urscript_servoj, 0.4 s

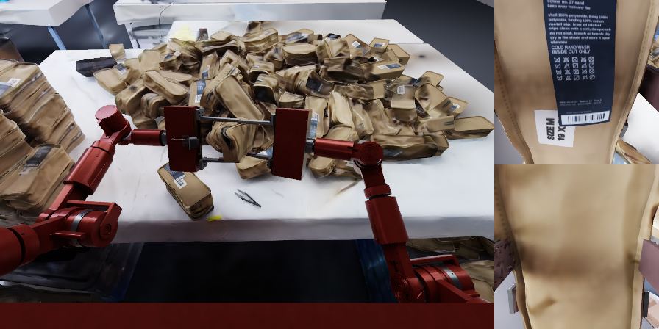R joints 134 -97 -94 -67 65 68 58, 570 12 232, 38 90 -20, -52 3 -85, 75. L joints -133 -101 91 -51 -88 91 144, 533 31 254, -15 -98 9, -52 0 -85, 93. Torso joints 588. Base. Head 0 49. Camera 110 2 653, 66 0 -75, 0 -100 0
servoj([2.3315, -1.6926, -1.6329, -1.1699, 1.1298, 1.1843, 1.0122]) # right
rq_move(51) # right
servoj([-2.3225, -1.7582, 1.5831, -0.8904, -1.5354, 1.5871, 2.5171]) # left
rq_move(2) # left
set_torso([0.588])
set_base([0.000, 0.000, 0.0000])
set_head([0.0003, 0.8493])

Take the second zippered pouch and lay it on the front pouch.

rq_move(158) # right
servoj([-2.3223, -1.7607, 1.5832, -0.8907, -1.5353, 1.5865, 2.5169]) # left
rq_move(17) # left
set_base([0.000, 0.000, 0.0006])
set_head([0.0000, 0.8468])
